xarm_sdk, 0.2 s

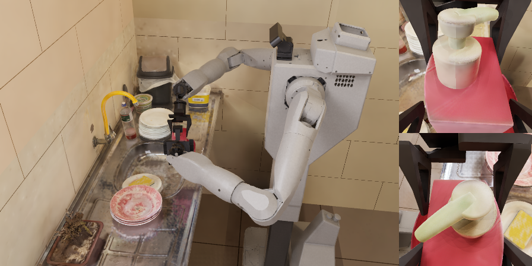R 539 71 244, -8 69 -72, 99 13 1, 67. L 529 119 225, 11 -93 -36, -99 -12 3, 89. Base. Head 0 44. Camera 230 1597 1315, 11 -82 -56, -99 -14 0
right.set_servo_cartesian([538.6, 71.4, 244.4, 179.5, -44.0, 97.8])
right.set_gripper_position(629)
left.set_servo_cartesian([529.1, 119.0, 224.7, 175.8, -68.6, -79.0])
left.set_gripper_position(836)
base.move(0.0, 0.0, 0.0)
head.move(0.0, 44.2)

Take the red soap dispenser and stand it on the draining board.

right.set_gripper_position(249)
left.set_servo_cartesian([530.2, 107.7, 219.6, 175.5, -68.6, -78.7])
left.set_gripper_position(850)
